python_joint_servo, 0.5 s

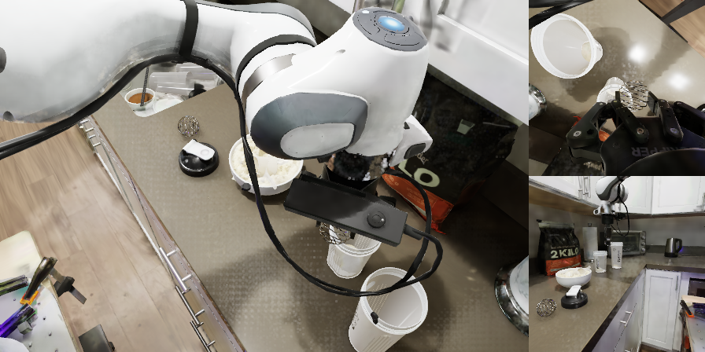R joints -12 15 -11 -98 4 114 -55, 594 -233 192, 1 0 -100, -53 85 -1, 51. Camera 308 -428 728, 37 50 -78, 81 -59 1
arm.servo_j([-0.201, 0.258, -0.197, -1.711, 0.076, 1.985, -0.960])
arm.gripper.move(0.051)

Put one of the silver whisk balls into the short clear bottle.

arm.servo_j([-0.210, 0.456, -0.182, -1.421, 0.100, 1.878, -0.988])
arm.gripper.move(0.040)
